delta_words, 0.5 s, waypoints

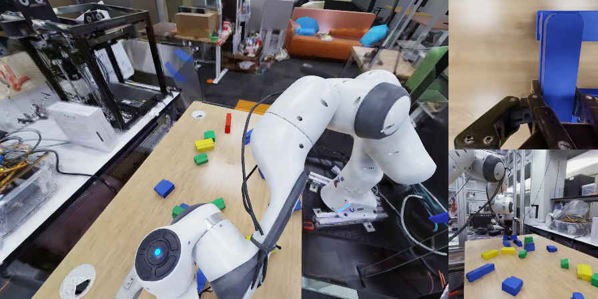R -86 646 74, 0 100 1, 32 -1 95, 32. Camera 696, 3 72 69, 100 -4 0

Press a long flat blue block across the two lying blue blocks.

R left 3 down 22 near 3 tipaway 0 close 32
